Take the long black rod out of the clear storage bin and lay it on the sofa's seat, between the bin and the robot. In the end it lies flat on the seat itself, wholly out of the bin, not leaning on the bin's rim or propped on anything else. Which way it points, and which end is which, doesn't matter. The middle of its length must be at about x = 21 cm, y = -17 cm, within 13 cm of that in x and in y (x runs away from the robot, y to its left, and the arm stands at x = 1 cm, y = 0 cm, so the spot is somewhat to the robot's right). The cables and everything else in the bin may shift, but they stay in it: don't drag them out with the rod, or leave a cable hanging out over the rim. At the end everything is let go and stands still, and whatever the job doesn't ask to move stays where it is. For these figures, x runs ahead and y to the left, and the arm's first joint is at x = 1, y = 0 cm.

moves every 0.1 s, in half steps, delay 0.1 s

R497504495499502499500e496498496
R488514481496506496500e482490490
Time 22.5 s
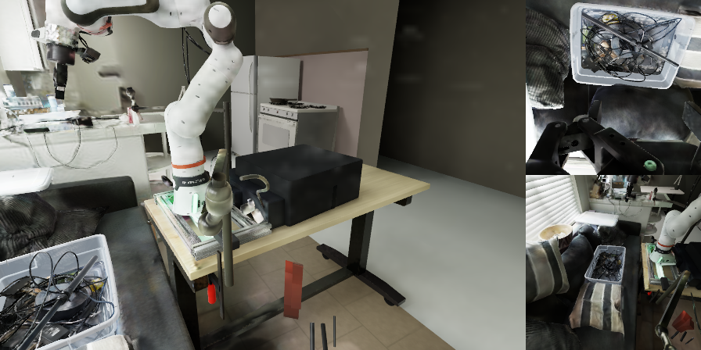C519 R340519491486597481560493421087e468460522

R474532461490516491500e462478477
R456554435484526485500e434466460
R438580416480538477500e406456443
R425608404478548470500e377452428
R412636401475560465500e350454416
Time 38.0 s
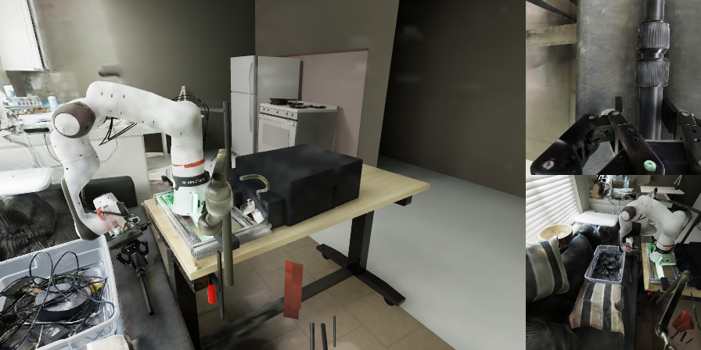C519 R373696517535594495417528453044e357527491

R481316491
R488350484
R491356474
R493362472
R494378476
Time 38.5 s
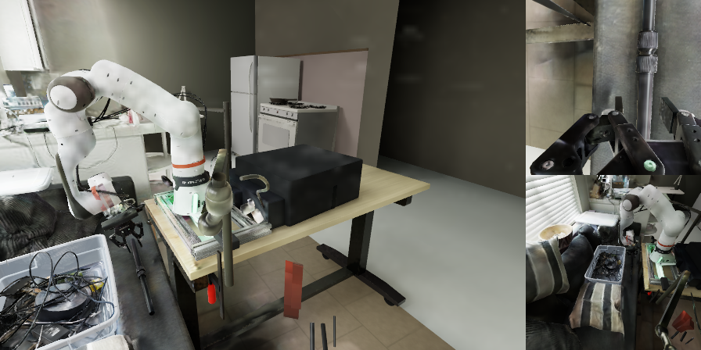C519 R369674518532595496416526452044e362507486

R494392476
R497422479
R502448483
R503466487498504496500
R502474489498504496500
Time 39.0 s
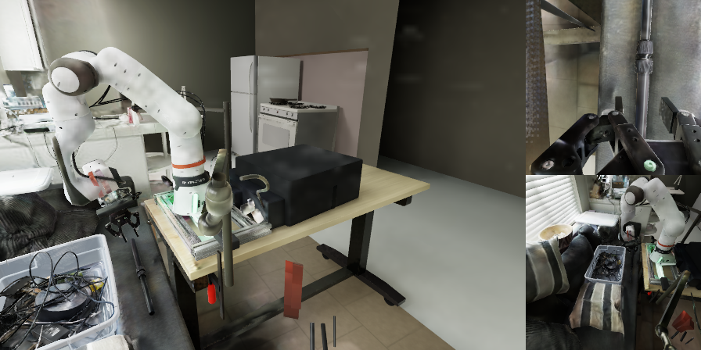C519 R368662516532595496417526451044e368495482

R501478490
R496478489
R495478490
R495482490
R498488493
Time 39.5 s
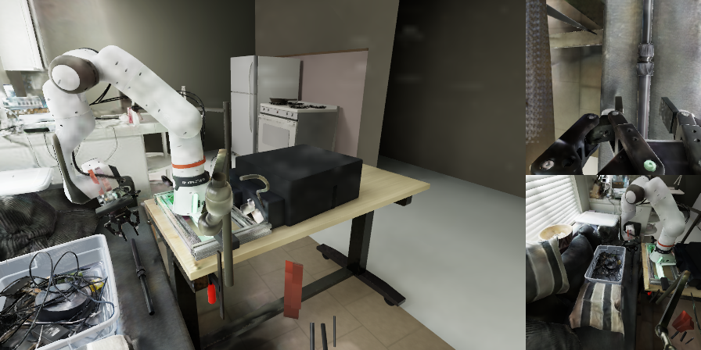C519 R368660516533594495416527452044e369493482

R501496496
hold
R502504504
R500506503
R499506504
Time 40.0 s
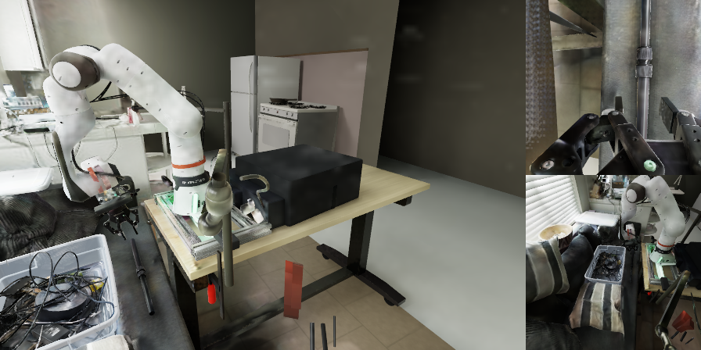C519 R369658515534594494416527453044e370492482

R497506503
R497506503
R497506503
R497506503
R497506503
R497506503
R497504503
R497504503
R496504502
R496502502
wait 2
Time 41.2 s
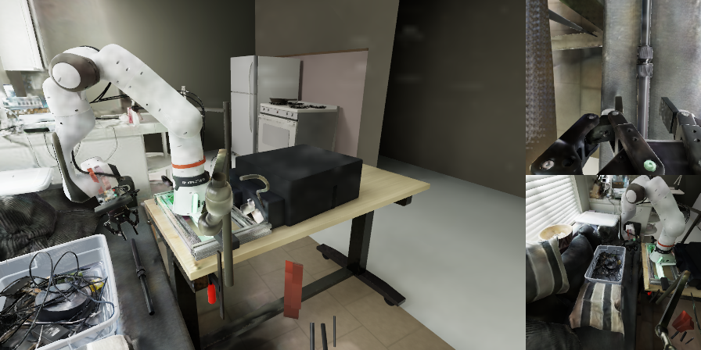C519 R368659515534594495416527453044e369492482

hold
hold
hold
hold
hold
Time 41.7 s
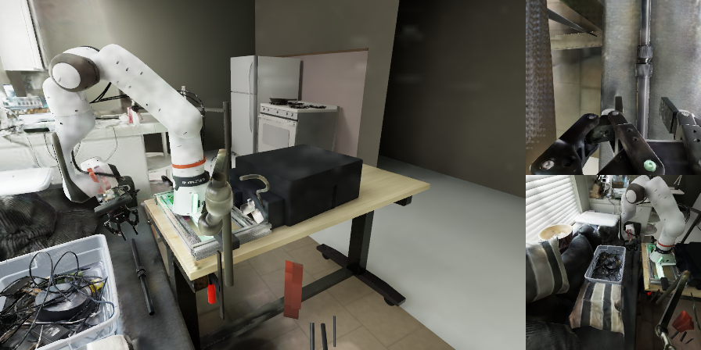C519 R368659515534594495416527453044e369492482

done
